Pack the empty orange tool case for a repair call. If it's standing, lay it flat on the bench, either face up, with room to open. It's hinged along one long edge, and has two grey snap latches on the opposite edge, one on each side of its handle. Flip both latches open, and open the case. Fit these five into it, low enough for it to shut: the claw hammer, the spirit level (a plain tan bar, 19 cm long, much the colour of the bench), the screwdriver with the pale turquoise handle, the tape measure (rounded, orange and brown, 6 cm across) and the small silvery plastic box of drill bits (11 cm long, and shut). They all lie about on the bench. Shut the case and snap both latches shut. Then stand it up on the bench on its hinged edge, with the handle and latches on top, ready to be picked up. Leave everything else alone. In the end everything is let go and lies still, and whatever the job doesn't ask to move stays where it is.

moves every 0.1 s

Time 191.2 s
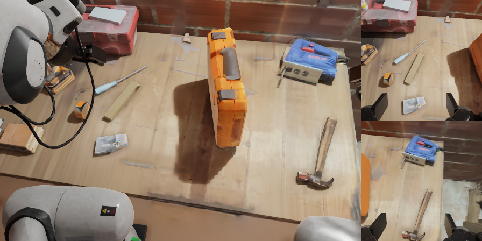C559 R599634352507588547599498489089e561591205 L432633376507588548599498489090e428591225

R487502508497499500500
R475503515494498501500
R464504522491498501500
R456504528489497502500
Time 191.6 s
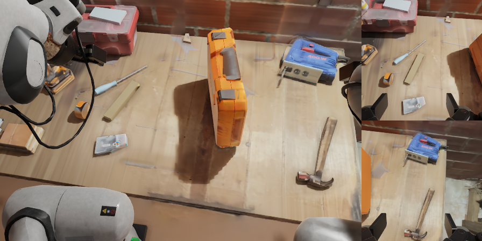C559 R593635354508589544599496491089e562588208 L432633376507588548599498489090e428591225

R454503531488497503500
R455502532487497504500
R456502533487498504500
R456502533487498504500
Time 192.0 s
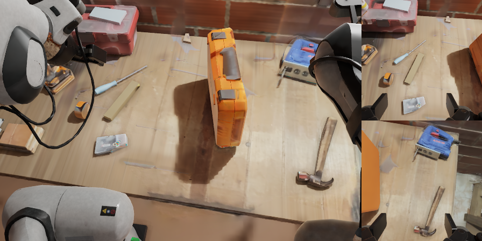C559 R581637362506594534600495495089e565579218 L432633376507588548599498489090e428591225

R455502532488498504500
R454502532488498504500
R454502531488498504500
R454501530488498504500
